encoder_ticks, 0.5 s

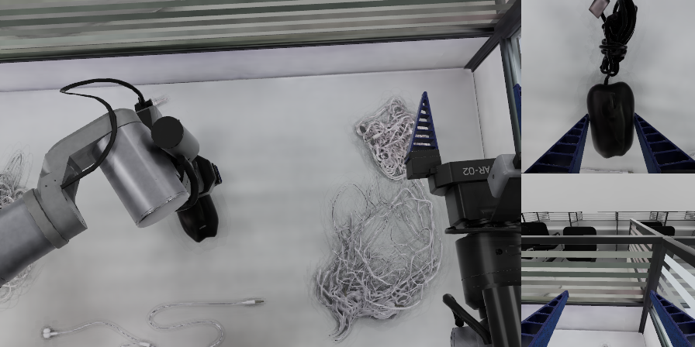R joints 22 -19 9 -147 14 29 -62, 400 -237 314, 100 3 -4, 3 -100 0, 103. L joints -49 43 -55 -98 56 80 14, 352 116 49, 9 -9 -99, 27 -96 11, 58. Camera 191 15 1023, 19 -1 -98, -6 -100 0
2302,1829,2151,380,2208,2378,1341,103,1487,2534,1424,936,2689,2956,2213,58

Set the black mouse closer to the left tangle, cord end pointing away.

2302,1829,2151,380,2208,2378,1341,103,1524,2596,1395,904,2712,2897,2411,17
